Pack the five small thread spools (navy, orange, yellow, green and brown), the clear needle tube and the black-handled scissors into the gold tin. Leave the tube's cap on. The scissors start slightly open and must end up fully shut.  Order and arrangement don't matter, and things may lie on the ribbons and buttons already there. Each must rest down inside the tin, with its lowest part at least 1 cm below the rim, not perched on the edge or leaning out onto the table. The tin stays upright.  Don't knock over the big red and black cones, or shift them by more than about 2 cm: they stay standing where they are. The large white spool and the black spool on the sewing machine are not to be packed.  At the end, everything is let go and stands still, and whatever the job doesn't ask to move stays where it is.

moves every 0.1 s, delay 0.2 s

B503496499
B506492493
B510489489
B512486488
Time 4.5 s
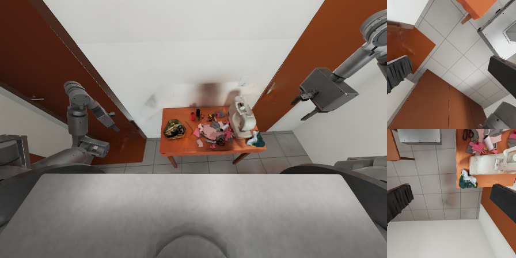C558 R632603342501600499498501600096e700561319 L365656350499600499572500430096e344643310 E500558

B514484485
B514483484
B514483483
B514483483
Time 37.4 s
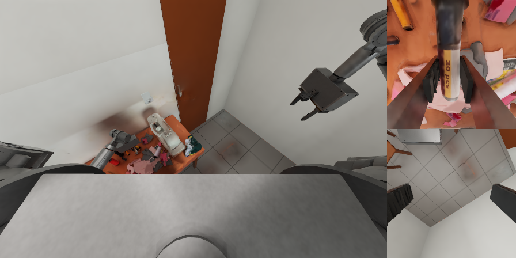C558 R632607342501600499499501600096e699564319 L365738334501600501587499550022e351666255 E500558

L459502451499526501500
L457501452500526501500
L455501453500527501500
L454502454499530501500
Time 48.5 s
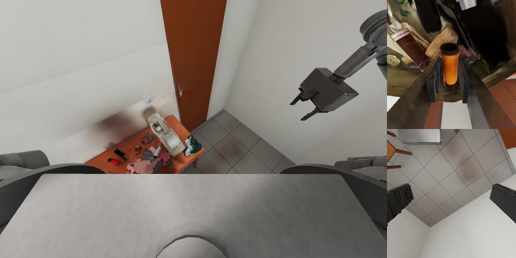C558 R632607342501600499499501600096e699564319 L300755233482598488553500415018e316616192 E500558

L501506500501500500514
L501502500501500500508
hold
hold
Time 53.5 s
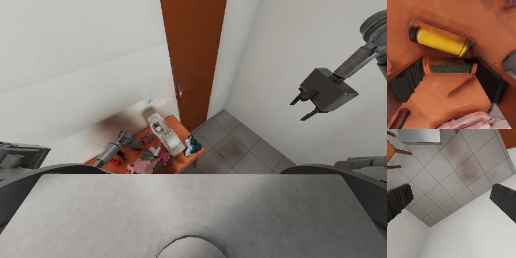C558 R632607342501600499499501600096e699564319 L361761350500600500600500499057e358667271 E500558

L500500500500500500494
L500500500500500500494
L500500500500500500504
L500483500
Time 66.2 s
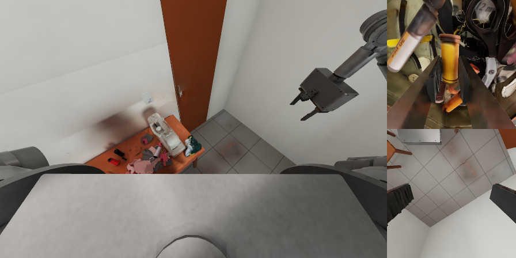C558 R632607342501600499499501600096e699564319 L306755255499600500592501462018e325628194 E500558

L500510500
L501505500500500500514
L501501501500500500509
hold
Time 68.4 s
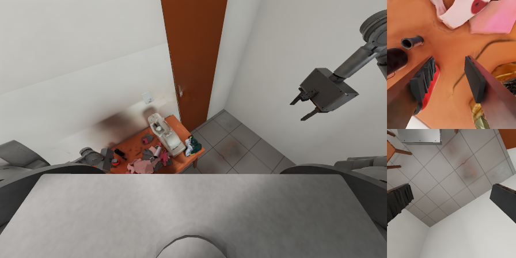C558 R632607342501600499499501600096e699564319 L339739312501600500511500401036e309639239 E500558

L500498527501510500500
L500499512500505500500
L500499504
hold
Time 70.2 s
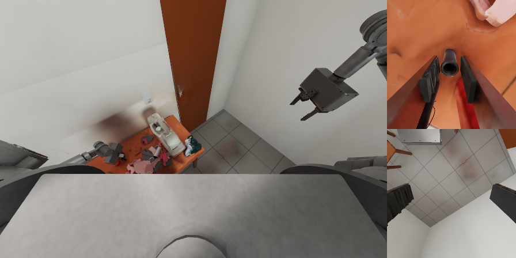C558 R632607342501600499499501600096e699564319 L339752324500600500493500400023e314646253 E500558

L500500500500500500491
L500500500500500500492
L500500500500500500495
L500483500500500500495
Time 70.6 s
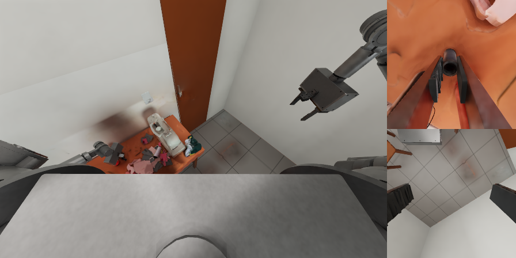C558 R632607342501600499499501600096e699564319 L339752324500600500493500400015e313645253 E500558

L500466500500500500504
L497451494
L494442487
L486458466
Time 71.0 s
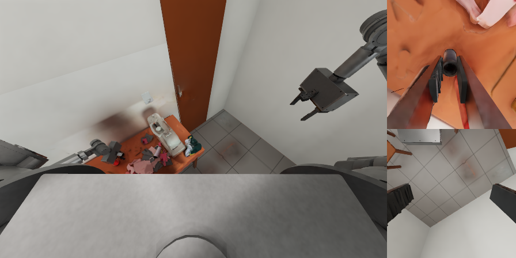C558 R632607342501600499499501600096e699564319 L339736322500600500493500400015e307638248 E500558

L479476449
L476492438
L476501436
L476505434
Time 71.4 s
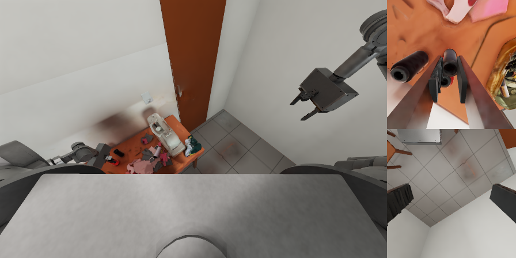C558 R632607342501600499499501600096e699564319 L332727305500600501493501400016e299625235 E500558

L476506434
L476507434
L476507435
L478507441
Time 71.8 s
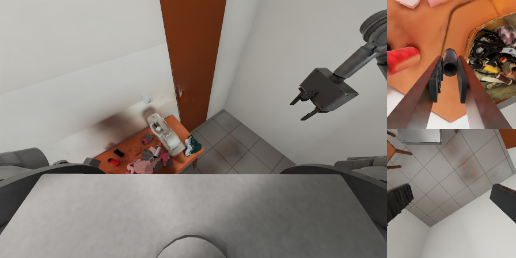C558 R632607342501600499499501600096e699564319 L322729278500600501493501400016e298610214 E500558

L481506448
L486504462e514487471
L490503473e514494477
L496501488
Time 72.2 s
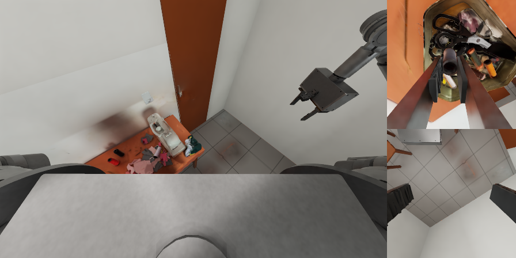C558 R632607342501600499499501600096e699564319 L314732257500600500493500400016e301600200 E500558

L499500496
hold
hold
hold
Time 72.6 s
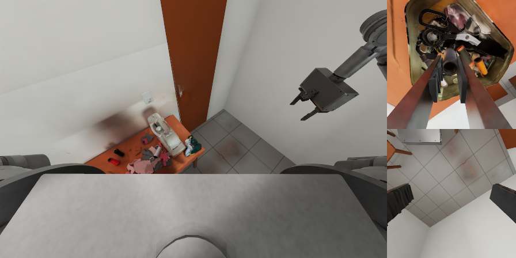C558 R632607342501600499499501600096e699564319 L314732254500600500493500400016e304601197 E500558

L499512501500499499500
L499523501
L500527502
L501529501
L501523501e510522501
L501516501e509516500
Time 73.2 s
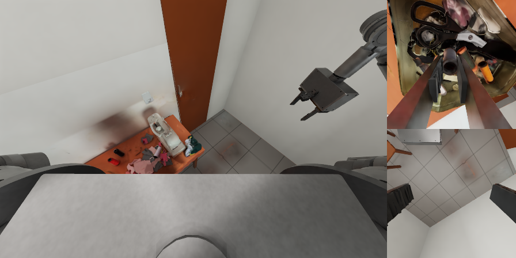C558 R632607342501600499499501600096e699564319 L313743254500600500494500400016e306607198 E500558

L501512501
L501510501
L500506501500500500514
L500502500500500500511
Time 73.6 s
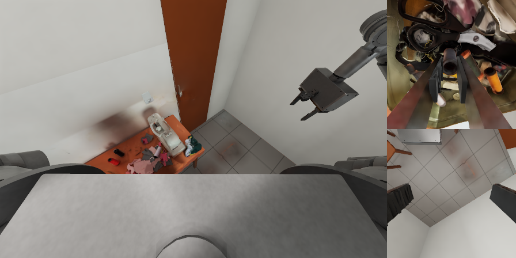C558 R632607342501600499499501600096e699564319 L313749254500600500494500400016e308613199 E500558

hold
hold
hold
hold
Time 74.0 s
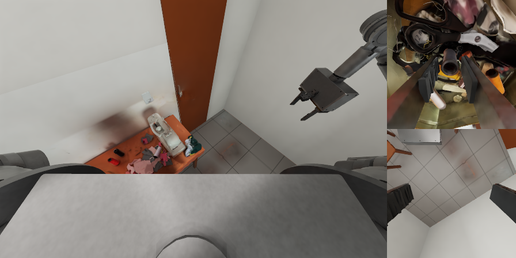C558 R632607342501600499499501600096e699564319 L313748254501600500494500400027e307610198 E500558

L500484500
L500468500
L497459498500500500540
L496454498500500500540
L497464498500500501540
L497475498500500501529e505487487
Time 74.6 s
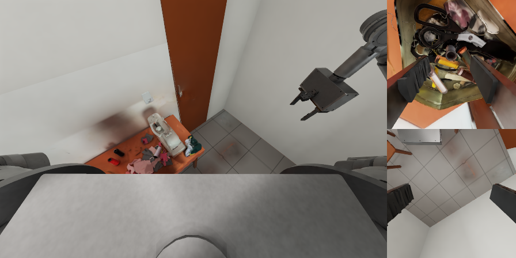C558 R632607342501600499499501600096e699564319 L313733254501600500494500400067e306603196 E500558

L499488499500500500512e507497490
L500497500
hold
hold
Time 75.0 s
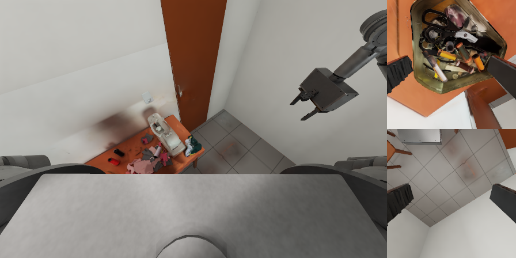C558 R632607342501600499499501600096e699564319 L312727254500600500494500400095e306597193 E500558

hold
hold
hold
hold
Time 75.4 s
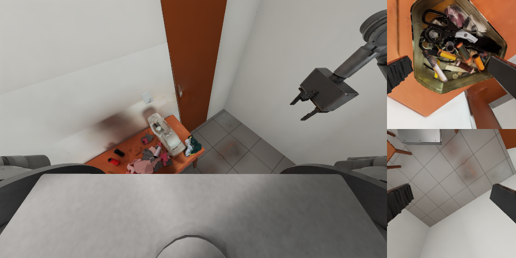C558 R632607342501600499499501600096e699564319 L312727254500600500494500400095e306597193 E500558

hold
hold
hold
hold
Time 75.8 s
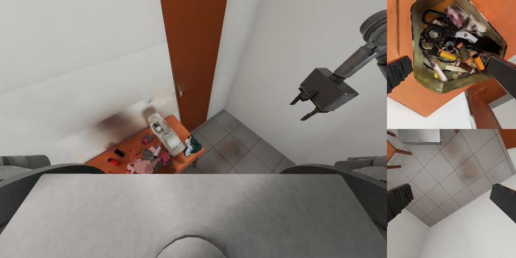C558 R632607342501600499499501600096e699564319 L312727254500600500494500400095e306597193 E500558

hold
hold
hold
hold
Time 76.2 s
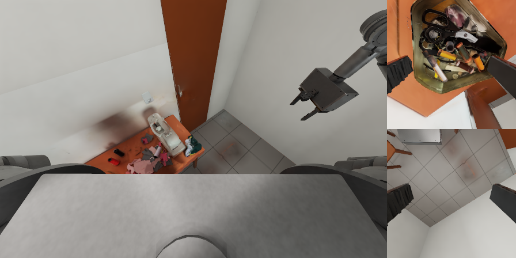C558 R632607342501600499499501600096e699564319 L312727254500600500494500400095e306597193 E500558

done
